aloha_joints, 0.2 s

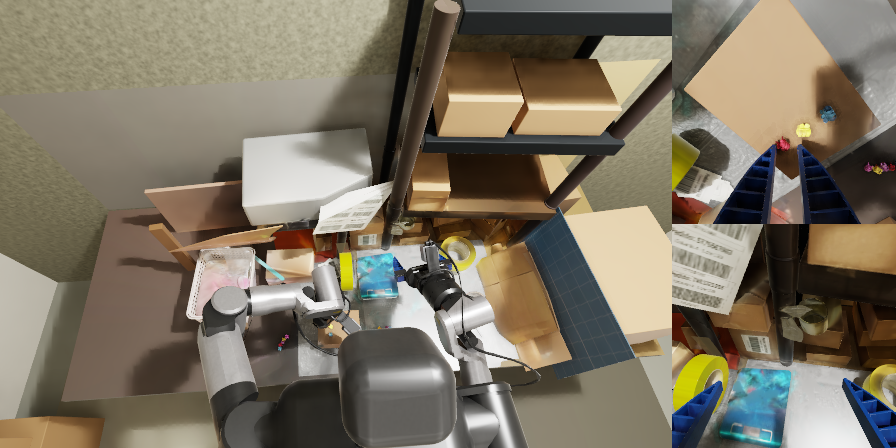R joints -6 -18 -2 -140 162 -80 97, 442 -202 289, 82 16 -55, 18 -98 -3, 102. L joints -75 37 -85 -96 -109 -72 -36, 328 59 96, 0 0 -100, -74 67 0, 19. Camera 12 51 1300, 49 -3 -87, -7 -100 -1
[-1.312, 0.653, -1.480, -1.668, -1.906, -1.248, -0.632, 0.18, -0.111, -0.307, -0.032, -2.450, 2.821, -1.392, 1.690, 1.00]

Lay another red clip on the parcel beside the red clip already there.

[-1.275, 0.766, -1.458, -1.788, -1.926, -1.267, -0.918, 0.18, -0.111, -0.307, -0.032, -2.450, 2.821, -1.392, 1.690, 1.00]
